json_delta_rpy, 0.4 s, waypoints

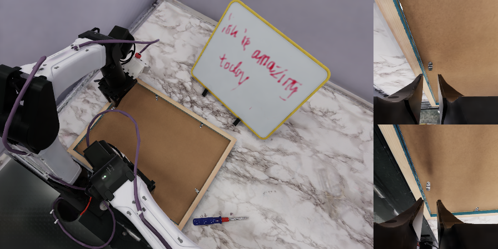R 97 125 63, 2 2 -100, 99 -17 1, 21. L 280 388 47, -2 1 -100, -12 -99 -1, 21. Camera 129 15 771, 28 17 -95, 55 -83 1

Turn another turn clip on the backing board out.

{"right": {"position": {"x": 42.1, "y": -48.9, "z": 21.3}, "rotation": {"roll": -2.6, "pitch": 1.3, "yaw": -0.5}}, "left": {"position": {"x": 35.4, "y": -44.3, "z": 39.3}, "rotation": {"roll": -0.4, "pitch": -14.9, "yaw": 16.6}, "grip": 0.25}}
